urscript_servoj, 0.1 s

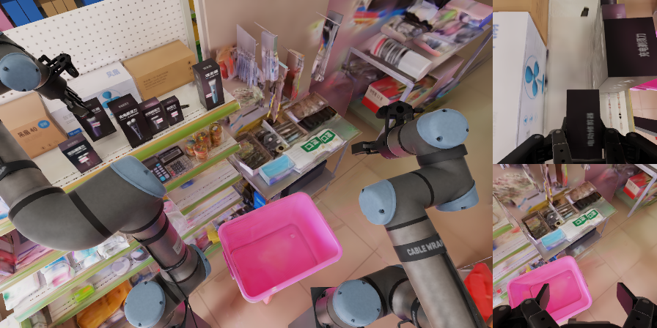R joints -72 -53 -111 -77 82 15, 374 -361 130, 49 1 -87, 1 -100 -1, 88. L joints -45 -101 -62 -109 70 99, 545 528 143, 20 -27 -94, -80 -59 0, 39. Camera -125 9 788, 57 0 -82, -1 -100 -1
servoj([-1.2590, -0.9288, -1.9438, -1.3506, 1.4270, 0.2657]) # right
rq_move(0) # right
servoj([-0.7898, -1.7715, -1.0850, -1.9091, 1.2292, 1.7230]) # left
rq_move(140) # left

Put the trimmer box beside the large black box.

servoj([-0.7876, -1.7094, -1.1849, -1.8728, 1.2298, 1.7253]) # left
rq_move(255) # left
